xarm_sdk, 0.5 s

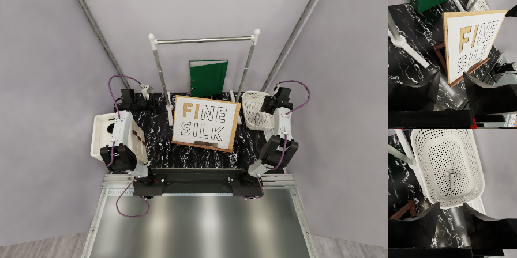R 394 -458 225, 66 -23 -72, -33 -95 1, 51. L 364 219 280, 52 -73 -45, -57 -69 45, 51. Camera -175 0 959, 51 2 -86, 0 -100 -2
right.set_servo_cartesian([393.6, -458.2, 225.5, 179.5, -44.3, -18.7])
right.set_gripper_position(507)
left.set_servo_cartesian([364.4, 219.4, 280.3, 135.1, -50.2, -2.3])
left.set_gripper_position(508)

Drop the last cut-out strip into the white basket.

finish()
